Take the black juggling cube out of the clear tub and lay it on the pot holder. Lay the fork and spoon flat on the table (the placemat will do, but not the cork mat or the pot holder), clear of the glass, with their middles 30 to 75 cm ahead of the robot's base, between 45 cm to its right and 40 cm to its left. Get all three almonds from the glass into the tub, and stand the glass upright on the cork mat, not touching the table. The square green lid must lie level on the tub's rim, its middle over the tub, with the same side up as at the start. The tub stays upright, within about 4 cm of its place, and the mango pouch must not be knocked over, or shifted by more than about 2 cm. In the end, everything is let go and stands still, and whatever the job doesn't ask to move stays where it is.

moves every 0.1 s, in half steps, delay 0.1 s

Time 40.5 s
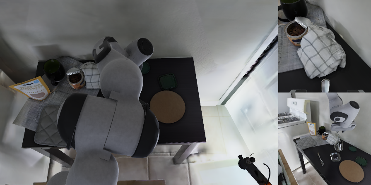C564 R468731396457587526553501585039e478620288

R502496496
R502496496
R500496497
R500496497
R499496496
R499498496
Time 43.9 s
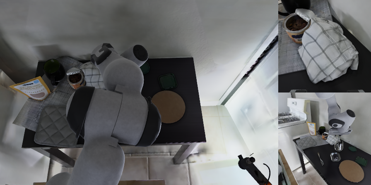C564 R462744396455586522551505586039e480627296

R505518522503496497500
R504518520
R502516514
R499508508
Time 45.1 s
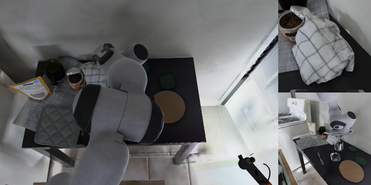C564 R463747400455586522550503587039e482630298

R499496493
R499498493
R498500491
R499500493
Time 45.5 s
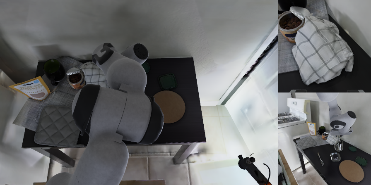C564 R463746400455587523550503587039e482630298

R501500494
hold
hold
hold
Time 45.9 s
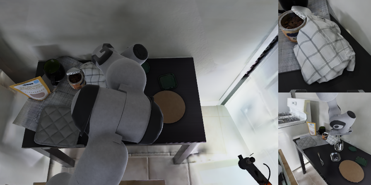C564 R463746399455587522550503587039e482629298

hold
R503500500500500500493
R503500500500500500493
R503500500500500500486
R503500500500500500486
R503500500500500500493
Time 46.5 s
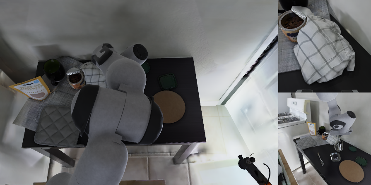C564 R463746399455587522550503587021e482629298

R503500500500500500491
R502500499500500500490
R500500500500500500491
R500502500500500500495
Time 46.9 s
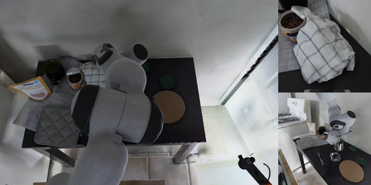C564 R463746399456587522550503587013e482629297

R500502500500500500495
R498476501500500500495
R498452501
R493416504
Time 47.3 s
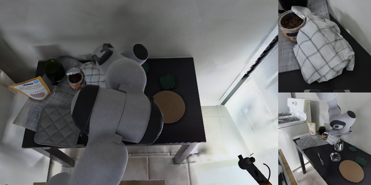C564 R463746399456587523550503587013e481628297

R485386504
R484362503
R486350502
R485354492499498498490
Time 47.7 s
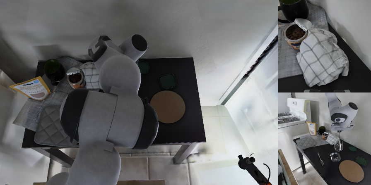C564 R463731400456587523550503587013e477622291

R486362483496498495490
R479408465492498484490
R475450448484498472490
R468502433479496463490
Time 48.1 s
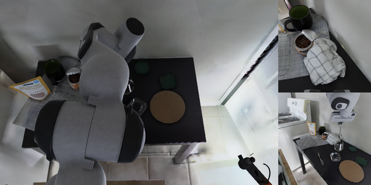C564 R462712398462590520550502587013e469614283

R461536423479496460490
R466538437484496469490
R471546441486496468490
R478548445485496463490
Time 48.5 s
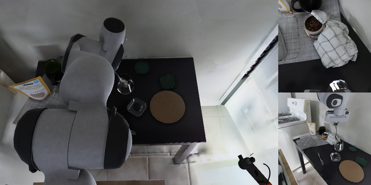C564 R457716388479597509548502588013e462611278

R478558445484496459490
R472566445482496460490
R471554456487496469490
R473558458487496472490
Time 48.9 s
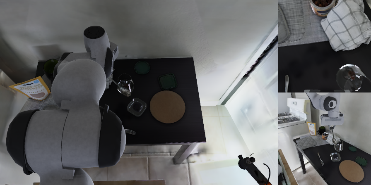C564 R455725379501600499547500588013e460610279

R477562460484496469490
R482558466485496473490
R476568465484496474490
R475576466483496473490
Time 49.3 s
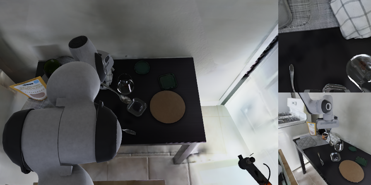C564 R453732371517598493545498589013e458611281

R478572471482498476490
R476580471485498479490
R474586472485498482490
R477592470485498479490
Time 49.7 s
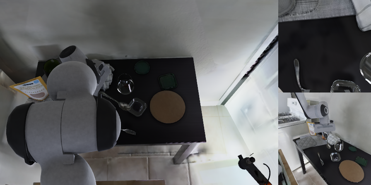C564 R451742365530594486544499590013e457614286

R481572480488498486490
R480576483487498485490
R482578484487498482490
R482586481486498477490
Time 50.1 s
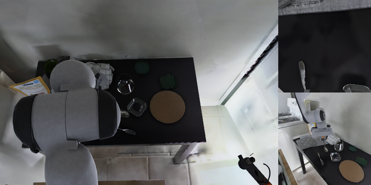C564 R449752359538590481543500590013e456618293

R480572491489498483490
R480574498490498488490
R485568504491498489490
R490564506492498491490
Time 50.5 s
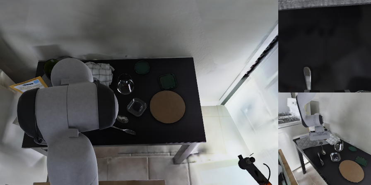C564 R447762355546586478543501590013e454623299

R491558508492500491490
R491554511495500494490
R492546512496500495490
R492540515
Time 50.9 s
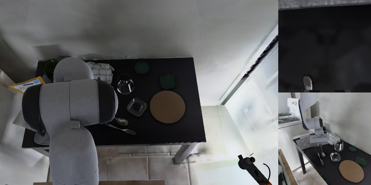C564 R447768353548584476543502590013e453628304

R492538515
R492536515
R490536513
R490536513
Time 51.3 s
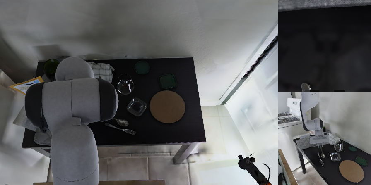C564 R447771354549584475543502590013e453630306

R490532513
R489526515
R489522515
R489520515
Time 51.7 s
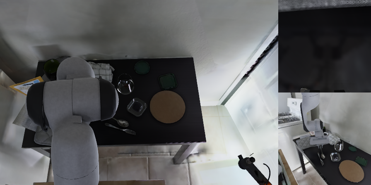C564 R447773353549583474543502590013e453632308

R489518515
R490518513
R490518513
R494516508
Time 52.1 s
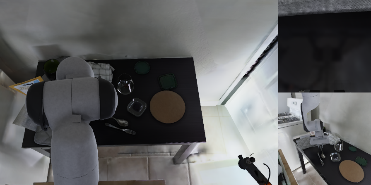C564 R446774354549583475543502590013e453632308

R497510505
hold
hold
R502494499
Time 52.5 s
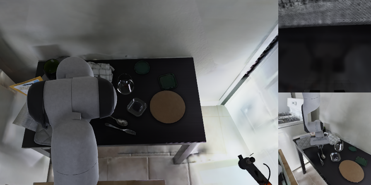C564 R445776355549583475543502590013e452634310

R502494499
R500494497
R500494497
R500494497
R500494497
R500494497
R500494497
R500494497
R502494496
R501496494
R501498494
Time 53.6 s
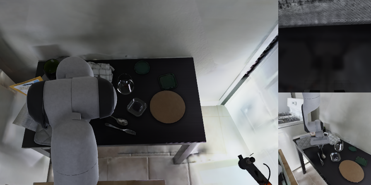C564 R446776356549583475543502590013e452634310

R501500494
hold
hold
hold
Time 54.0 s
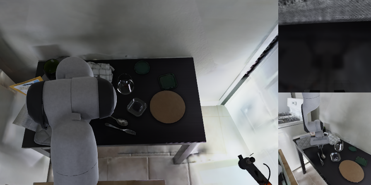C564 R446776355550583475543502590013e452634310

hold
hold
R500500500500500500532
R500500500500500500532
R500500500500500500528
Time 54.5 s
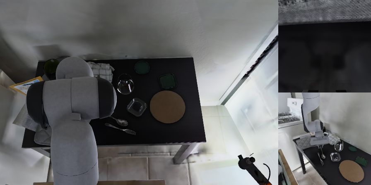C564 R446776355549583475543502590027e452634310

R500500500500500500506
hold
hold
hold
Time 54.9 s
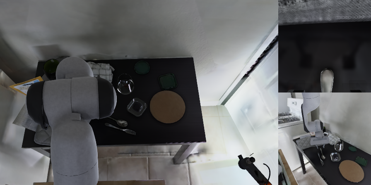C564 R446776355549583475543502590043e452634309

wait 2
R506454501
R513410503
R549388506507504512500
R585382508515506524500
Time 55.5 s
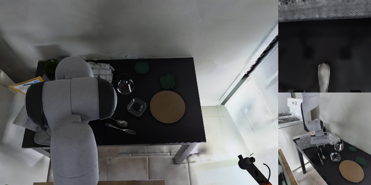C564 R446771356549584476542501591043e453631307

R603408505517510533500
R608438498517512536500
R590464495514510532500
R580484499514510532500
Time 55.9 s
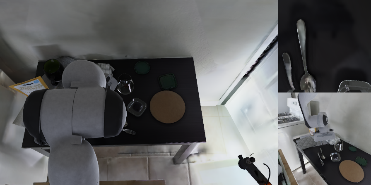C564 R461757359537592484546498589043e460620295

R573494504514510532500
R570496509514510532500
R578502513513510531500
R581508513513510531500
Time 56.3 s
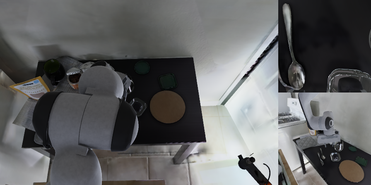C564 R474756360521597490550498587043e467617289

R574512514512508527500
R551514512508506522500
R532528513505504519500
R516538516504504517500
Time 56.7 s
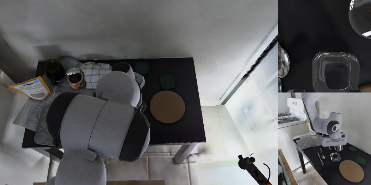C564 R486755360511599495554498584043e473618287

R508544516504502515500
R510546518504502515500
R511542519503502513500
R514538520502502512500
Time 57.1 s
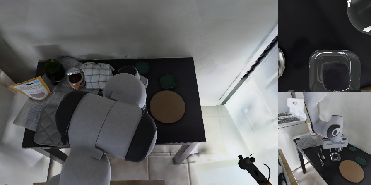C564 R488759360506600498555499584043e477620288

R514534523502502512500
R514532523501502510500
R511532522501502510500
R508528522502502509500
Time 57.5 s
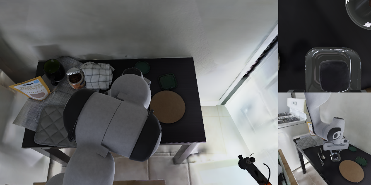C564 R490762360504600498555499583043e480622289

R504524520502502509500
R501522520501500507500
R500518518501500507500
R500516518499500506500
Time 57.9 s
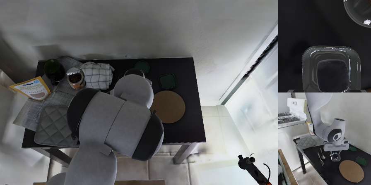C564 R491763360502600499556500583043e481623290

R500516518
R501516517
R500514513
R499510506
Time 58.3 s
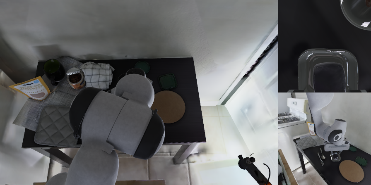C564 R491764362500600499556500583043e482624291

hold
hold
R500492497
R500492497
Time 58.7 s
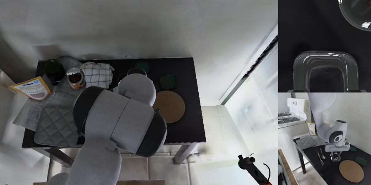C564 R491766363499600499556501583043e483626292

R500492497
R499492496
R499492496
R499492496
R499492496
R499494496
R499496496
R498500494
R498502494
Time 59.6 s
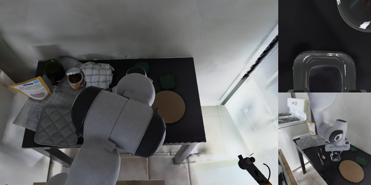C564 R491765363500600499556501583043e482625292

R499502496
hold
hold
hold
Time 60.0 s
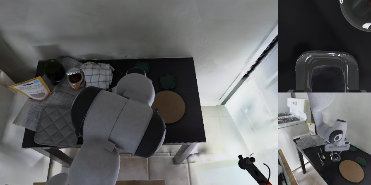C564 R491765362500600498555501583043e482625292

hold
R504512499503504500500
R504524499503506500500
R503532500
R500538503
R495540507
R495536509
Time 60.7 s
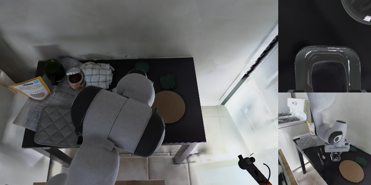C564 R492766361501600498557501582043e482625293

R496530511
R497524513
R499520514
R499518514
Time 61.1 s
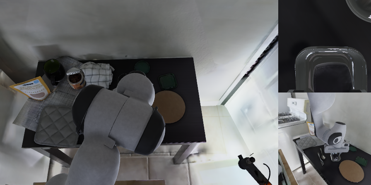C564 R491768361500600498557501582043e482626294

R500518513
R502518512
R503518510
R504516507
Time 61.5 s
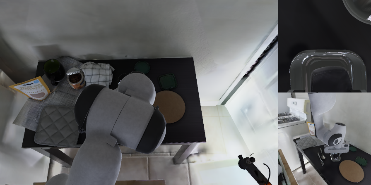C564 R491770362500600500558501581043e483628295

R501516504
R498518501
R496520495
R495518494
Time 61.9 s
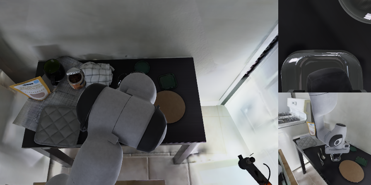C564 R492771363500600500558500581043e484629296

R494518492
R495514494
R496512493
R496512493
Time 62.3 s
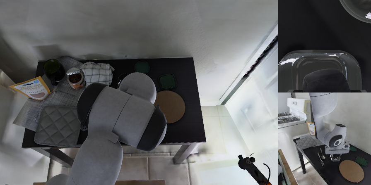C564 R492772363500600501558499581043e484630297

R496512493
R496510493
R496510493
R498502494
R499492496
R498492494
R495492491
R495492488
R493492485
R493492485
R493492485
R493492485
R493492485
R493492485
R494492487
